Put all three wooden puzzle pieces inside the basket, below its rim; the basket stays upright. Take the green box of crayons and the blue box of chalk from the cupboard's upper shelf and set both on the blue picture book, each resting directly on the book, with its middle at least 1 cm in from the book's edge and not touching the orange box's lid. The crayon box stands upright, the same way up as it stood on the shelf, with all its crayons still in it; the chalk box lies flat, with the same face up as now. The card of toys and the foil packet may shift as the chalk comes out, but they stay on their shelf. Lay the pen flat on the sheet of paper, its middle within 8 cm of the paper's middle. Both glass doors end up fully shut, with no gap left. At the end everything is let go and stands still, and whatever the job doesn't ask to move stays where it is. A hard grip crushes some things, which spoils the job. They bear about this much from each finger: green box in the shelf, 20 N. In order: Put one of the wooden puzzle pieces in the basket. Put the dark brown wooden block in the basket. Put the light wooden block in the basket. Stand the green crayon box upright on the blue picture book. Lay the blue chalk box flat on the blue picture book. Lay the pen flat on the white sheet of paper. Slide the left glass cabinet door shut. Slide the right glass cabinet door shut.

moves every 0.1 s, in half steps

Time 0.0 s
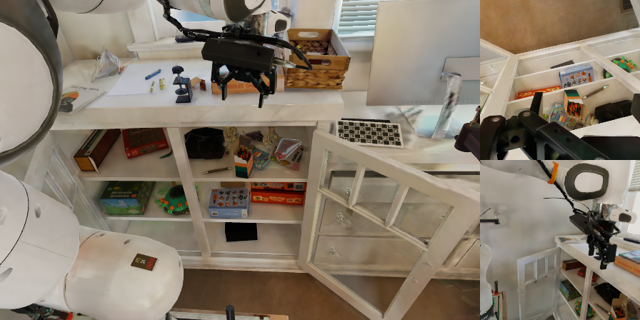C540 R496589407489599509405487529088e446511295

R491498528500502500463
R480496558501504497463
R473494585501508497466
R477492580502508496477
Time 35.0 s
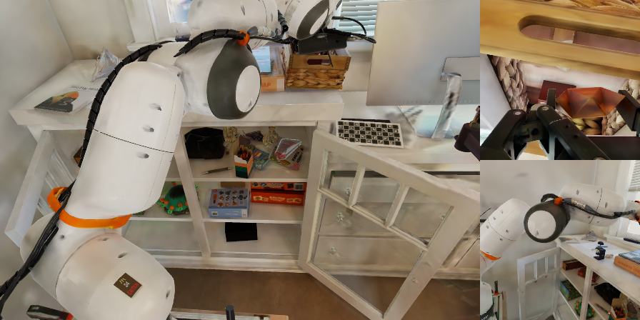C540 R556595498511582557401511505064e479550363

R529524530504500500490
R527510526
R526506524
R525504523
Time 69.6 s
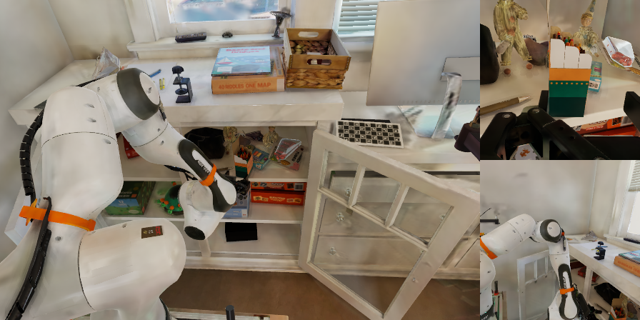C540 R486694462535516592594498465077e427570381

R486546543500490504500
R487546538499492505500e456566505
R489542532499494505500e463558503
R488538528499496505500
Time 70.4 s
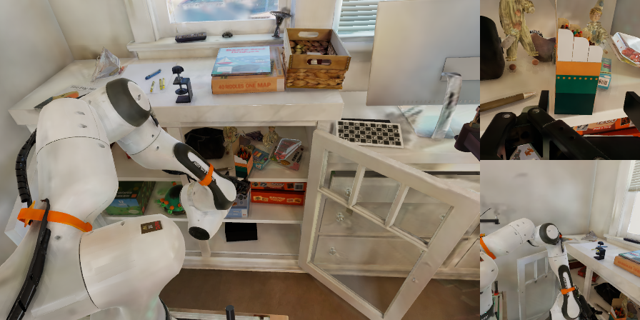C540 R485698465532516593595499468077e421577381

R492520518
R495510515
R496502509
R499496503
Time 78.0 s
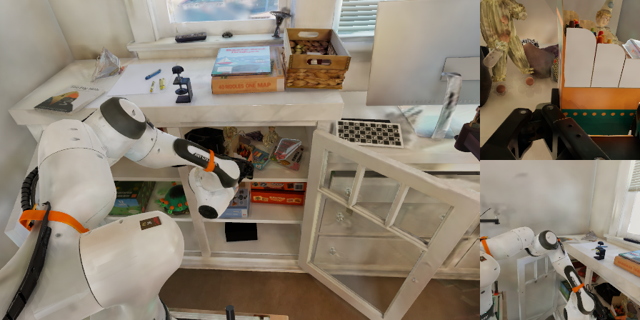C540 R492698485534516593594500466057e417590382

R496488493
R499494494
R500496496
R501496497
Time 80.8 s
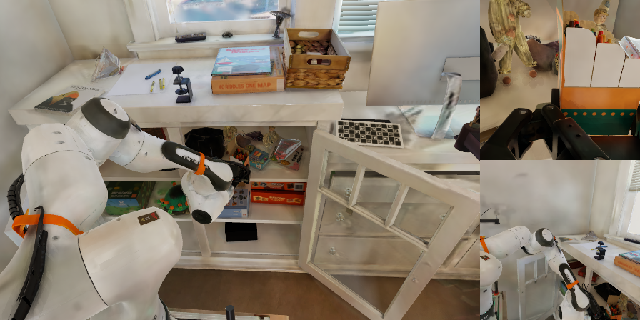C540 R488697478535518592594499465057e409589379

R437456432503524501500e440430461
R424456429502532499500
R438466441497524499500
R436470438496524500500
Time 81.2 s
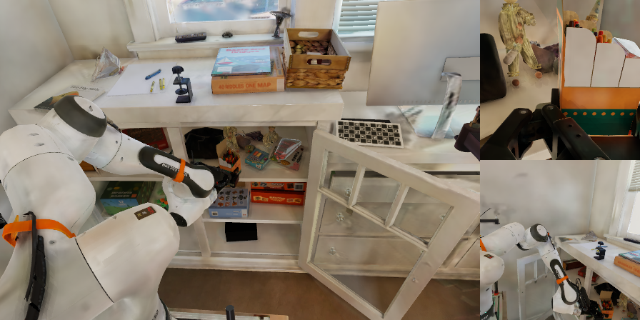C540 R478693471546515587588501453057e399584373

R441470435496530500500
R437468428496536498500
R448472442495526499500
R441472439495526499500
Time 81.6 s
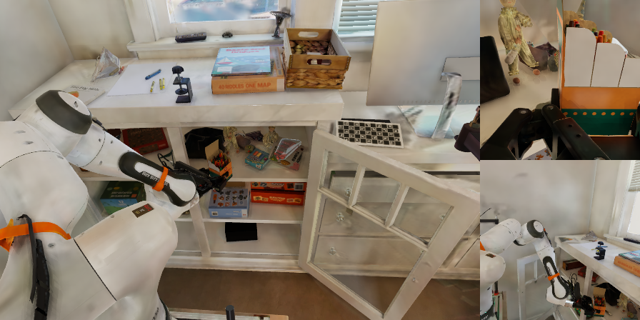C540 R469692465558515580580502441057e394578368

R443470434495528499500
R434470427494534497500
R447472441494524497500
R445462442494526497500
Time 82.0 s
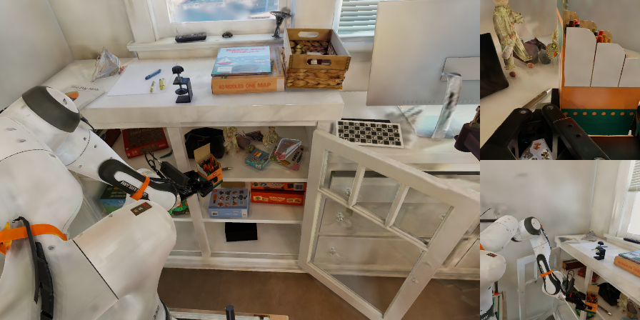C540 R459691458569517570571503430057e391573364

R448452438494530494500
R447448433496534493500
R439420431496534493500
R434396430494534494500
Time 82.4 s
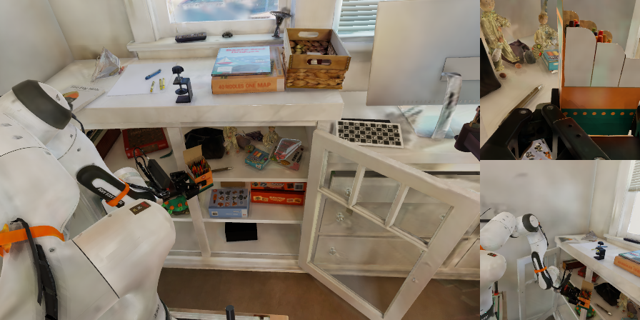C540 R450687451580517558558504419057e389567361

R448360438494530494500
R464336442493526495500
R488366451493518495500
R500362452491516496500
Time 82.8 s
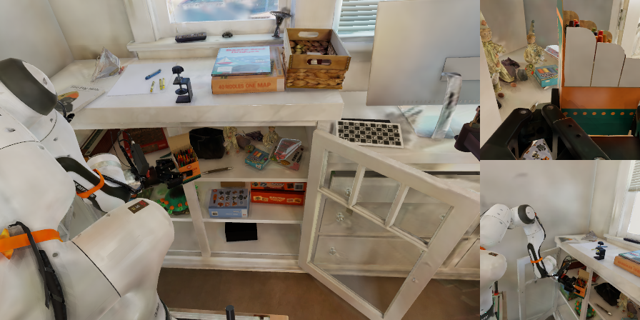C540 R443669448586517548548504412057e391554355

R506354450493516495500
R507336452492518493500
R503322454493518495500
R505362458493512495500
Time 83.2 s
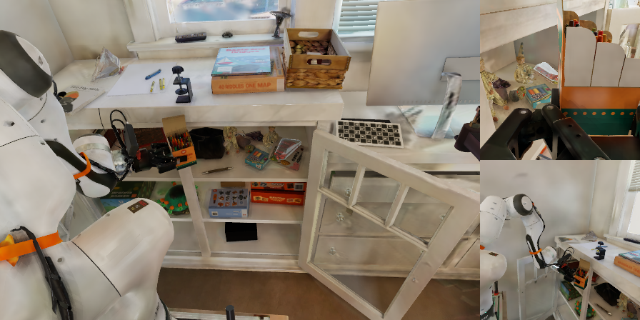C540 R443649446590516540540504409057e398541349

R511362459492504498500
R518358459493498495500
R526340464492494493500
R527324471494488494500
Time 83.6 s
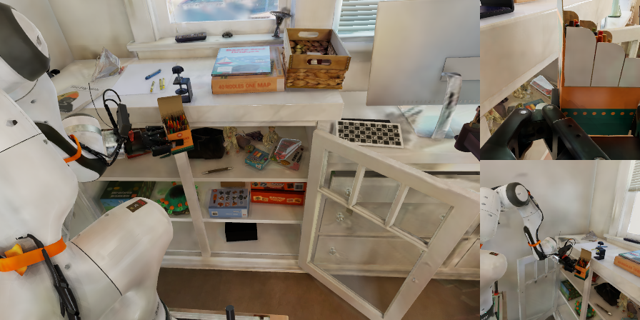C540 R444631445591517539539503408057e406530342

R521364472494490494500
R524364470494488497500
R525358472494488494500
R529340478495486491500
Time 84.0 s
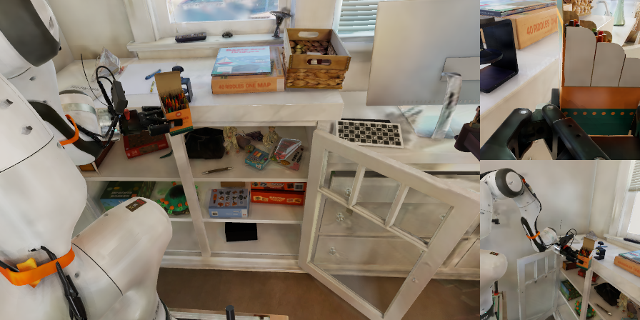C540 R446615445589518541542503409057e417521334

R533326481496486493500
R546330496495482496500
R560338511495480496500
R571378526497476495500
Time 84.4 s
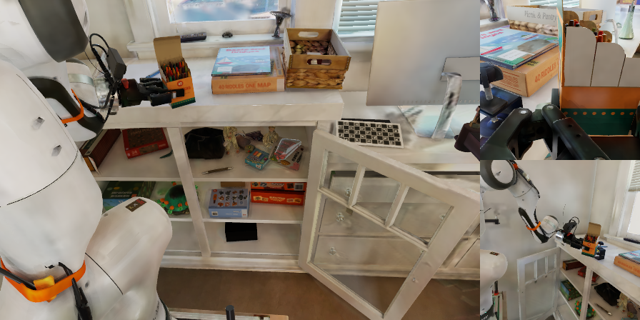C540 R453590448586517547548503412057e435514324

R574416536497474495500
R570448545495472496500
R547468533496478493500
R543476538496478493500
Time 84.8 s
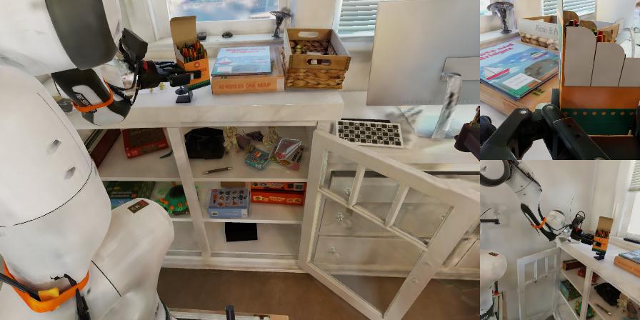C540 R464582455582518555555503417057e444512319

R542480548498476492500
R550482561498474492500
R544480551498480492500
R547476556499480491500
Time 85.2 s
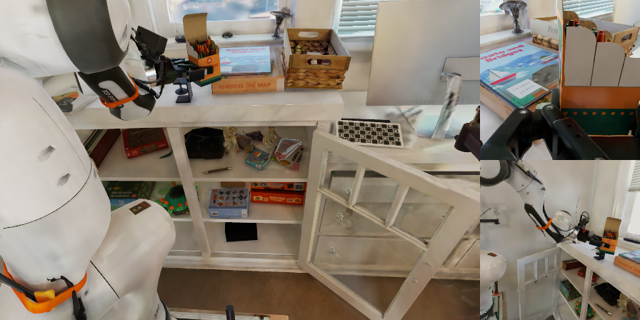C540 R470583461576519562562503422057e447512319

R544476567499478491500
R550476578499476491500
R541478566501482490500
R543480570501482490500
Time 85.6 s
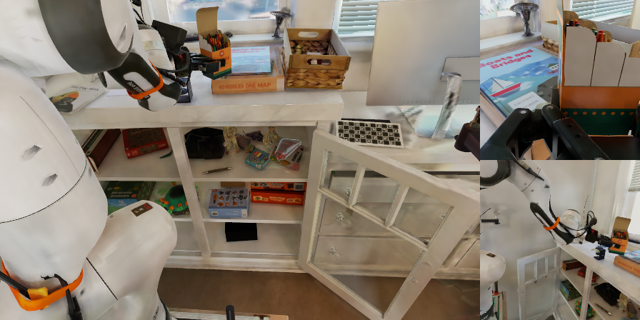C540 R479581470570520569570502428057e446513322

R543484577504480491500
R548484586504478491500
R541486571502484492500
R543488574501484490500
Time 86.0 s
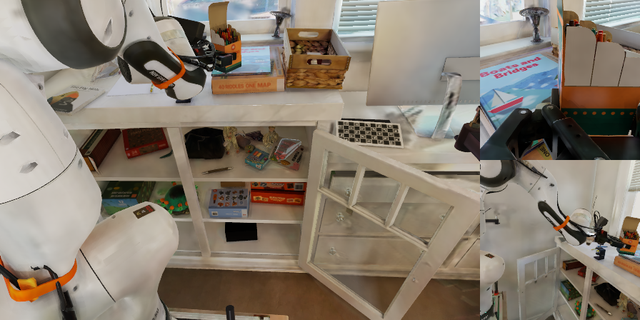C540 R487580478564519574575503434057e443514328

R542488580501480490500
R550488589502478492500e473534585
R543490574502482492500e482530573
R547494577500482493500
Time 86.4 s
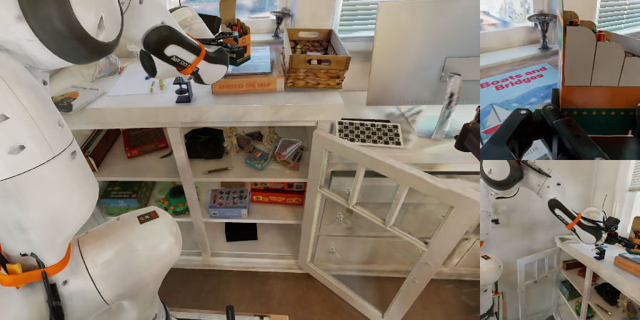C540 R495579487558518579580502440057e440518336

R544496583500480493500
R548494590500478493500
R538494577500482496500
R540506581500482496500
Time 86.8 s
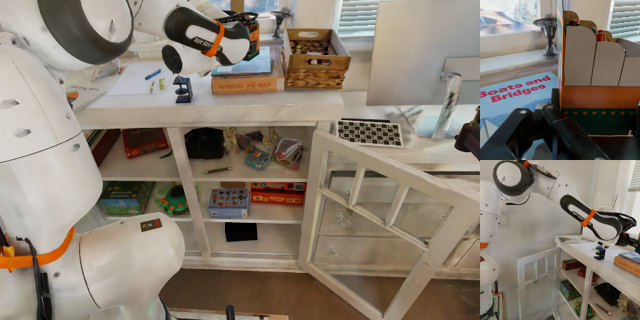C540 R502578495552517584585501447057e440523346

R538514582500482496500
R538518582500482496500
R532514567501486497500
R520522553501490497500e539536542
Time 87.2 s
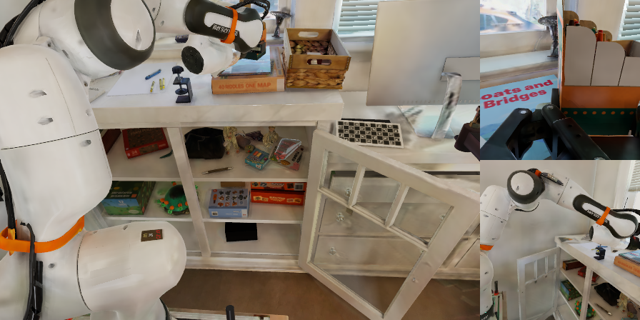C540 R509582504547517587588501452057e443529355

R508524542499492498500e533526529
R501524534501494497500
R500518528500494496500
R499510526501496495500
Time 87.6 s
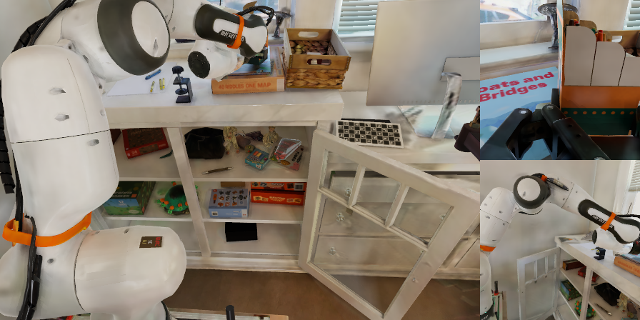C540 R510588506546519587588502453057e447532358

R498502524503496494500
R498500520504496495500e523506503
R498502517504496495500e526504501
R501502513503496494500
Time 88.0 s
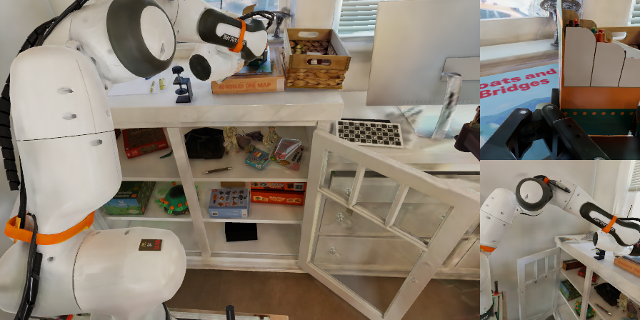C540 R510590508545519587589502454057e448533360

R501506509503496494500
R498504508501496495500
R497504506500496493500
R496504505500496493500
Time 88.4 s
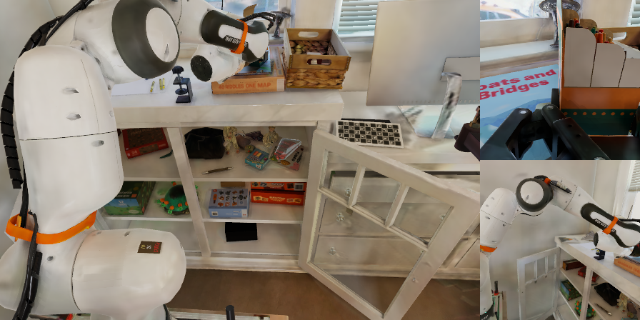C540 R510590509545518587589502454057e449533360

R496504505500496493500
R496504505500496493500
R496504505500496493500
R496504505
R497504502
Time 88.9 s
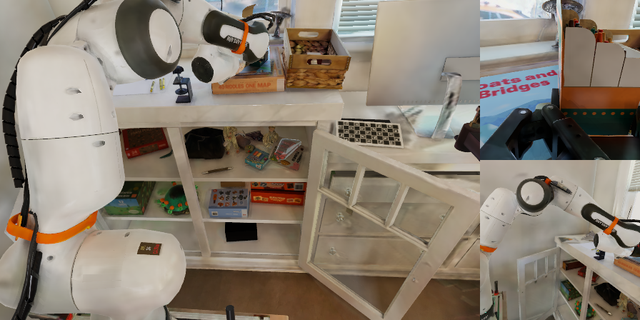C540 R510590509544517588589500455057e450533360

R498504501
R497504499
R496504498
R496504498
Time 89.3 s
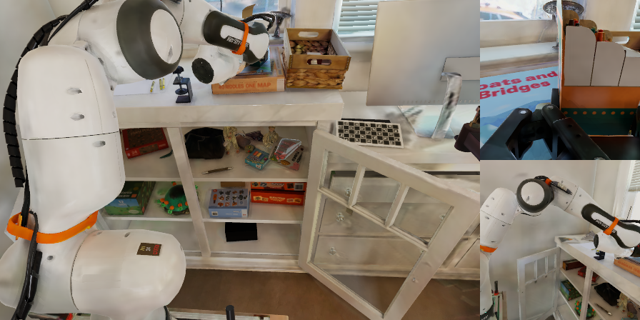C540 R510590510544516588589500455057e450533360

R496504498
R496504498
R496504498
R498504497
R499502498498500501519
R499500498498500501519
R500498500498500501517
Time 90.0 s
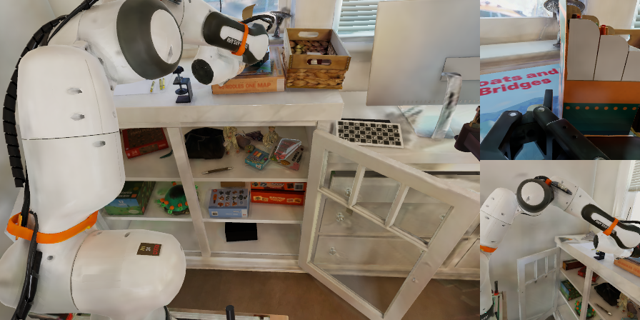C540 R509591509544517588589499455073e450533360

R503492501501502502507
R504488500
R504488500
R504488500
R504488500
R504488500
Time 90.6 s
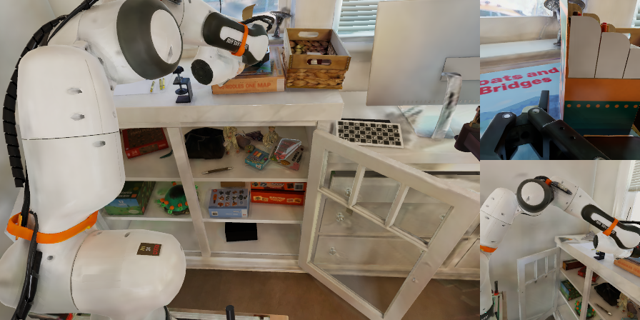C540 R509591509544517588589500455077e450533360

R504488500
R503490501
R501492502
R498496501
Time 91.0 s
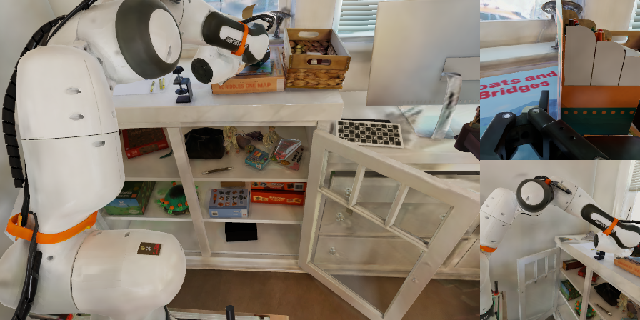C540 R510590509545516588589500454077e450533360

hold
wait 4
R487496473
R474490448
R461484421
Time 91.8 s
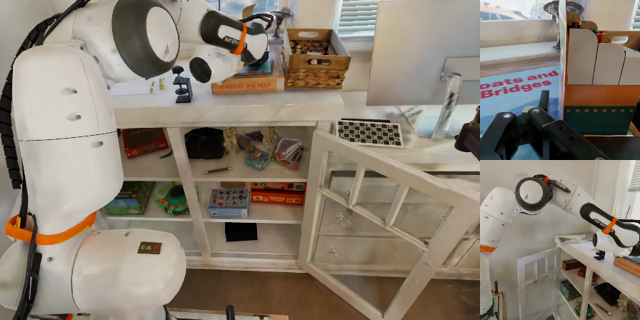C540 R508589508545517588589500455077e449531358

R464484422
R464486410498502501500
R466490402498504501500
R465496393497506502500
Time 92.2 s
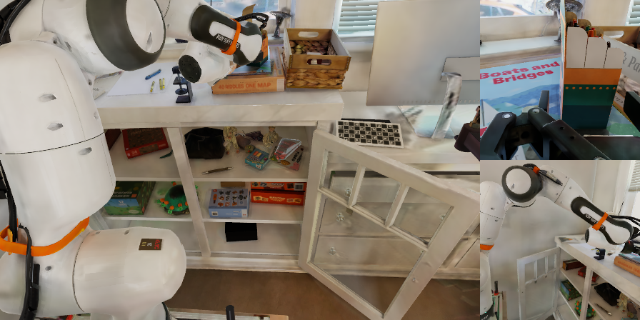C540 R503587497544521587589500455077e447524349

R472498408
R474502404495506503500
R477508400491508505500
R476514391488512507500
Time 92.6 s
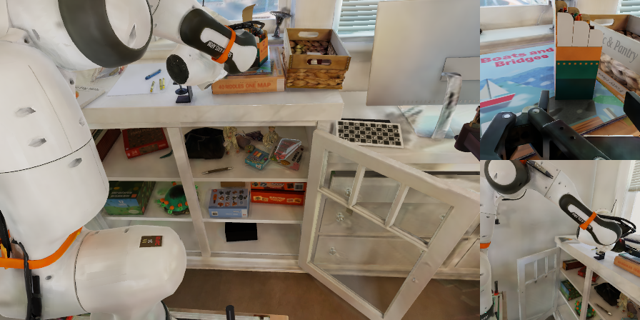C540 R499588487545525586588501453077e447519340

R479512408490510506500
R477514405488508507500
R478516399486508508500
R476520391483510510500
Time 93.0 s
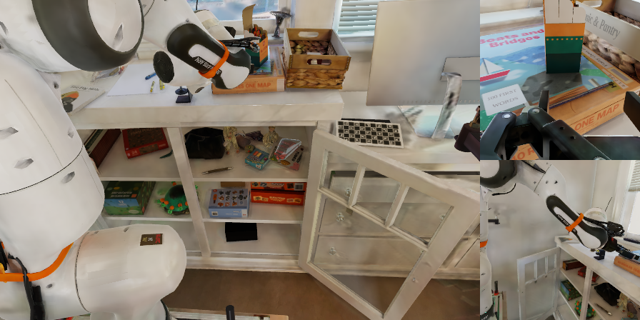C540 R496590474549534581585501448077e448515329

R480518405486508508500
R478526406484508509500
R477538405482510508500
R477548400478512510500
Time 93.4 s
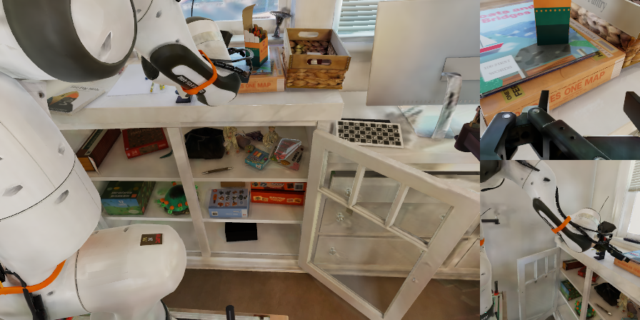C540 R493593465549542576584502445077e449513320

R483542415483510507500
R487550422491510501511
R489562430496512498511
R488576431499514494509
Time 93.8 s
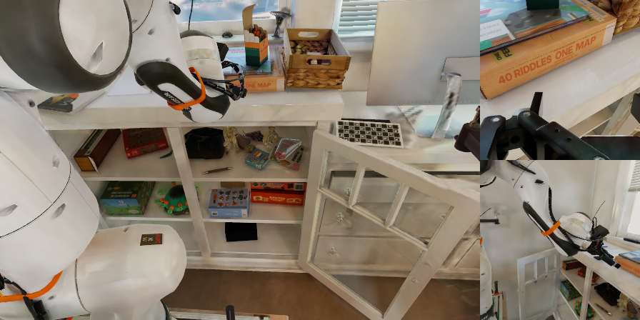C540 R489602454550550571581501442088e450512314

R489562446501512495500
R489566458505512493500
R491568468508512493500
R492580475508512493500
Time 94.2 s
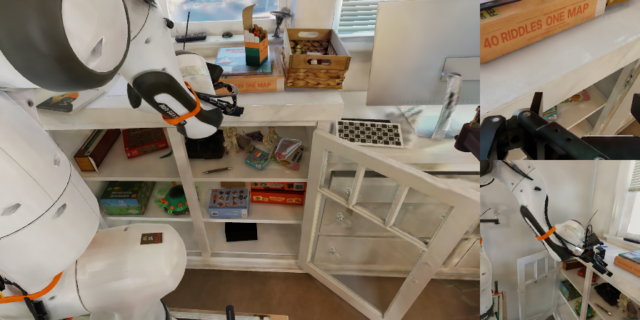C540 R487612447554550568578500438088e449512314

R494570482506510494500
R494576490506510494500
R494582494508510493500
R493592495508510493500
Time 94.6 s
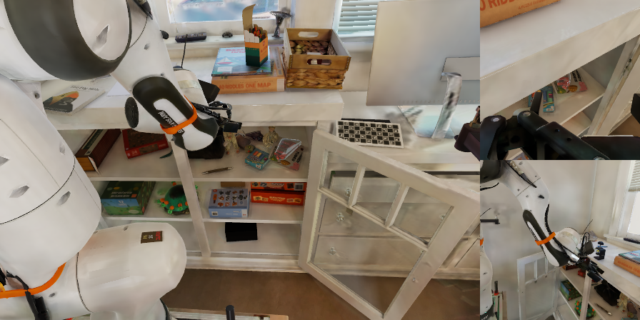C540 R486622445557550566576500435088e448512319

R494578497507508492500
R491580501507508492500
R490582503508508493500
R488590503509506492500
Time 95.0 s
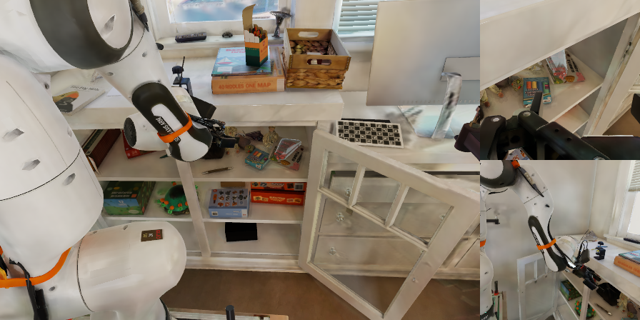C540 R483636443561548563572500431088e444515329

R490576506508504493500
R487580510509500492500
R485582514510496494500
R483588519512494493500e482546589
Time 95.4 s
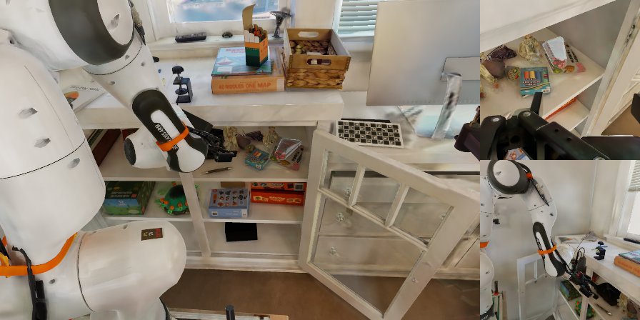C540 R481648442562546563571499430088e441519339

R486574520510494494500e487542577
R485580522510494494500
R487584526511492496500
R484592528511492496500
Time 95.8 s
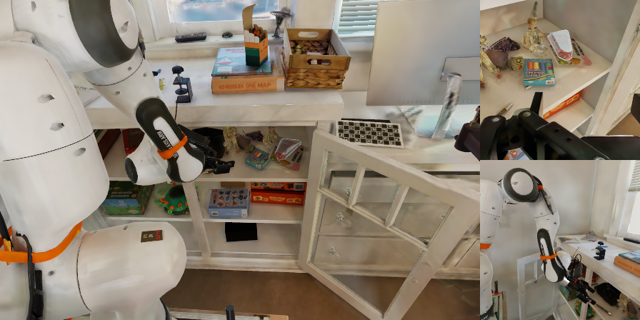C540 R478659442562544565573498432088e438524349

R486578527510492497500
R484584528510492497500
R480588530511490496500
R477596532512490497500
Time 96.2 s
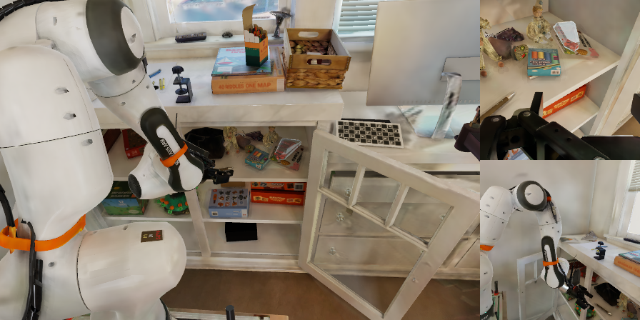C540 R476668443561542567574498433088e435531357

R478582529512492497500
R487582542512490497500
R495582556512490497500
R501586566512488497500
